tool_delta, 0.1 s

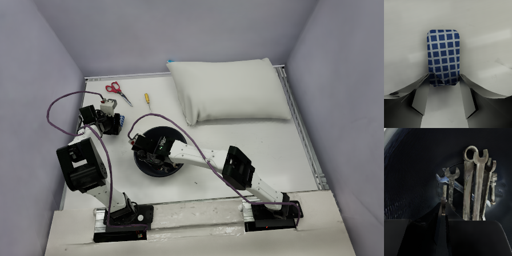R -160 907 309, -36 90 23, 55 0 84, 8. L -386 930 503, 11 73 67, 99 -1 -15, 51. Camera 969, -1 88 47, 100 1 0

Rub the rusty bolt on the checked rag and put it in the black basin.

R499500499500499500493 L492501506499500502460
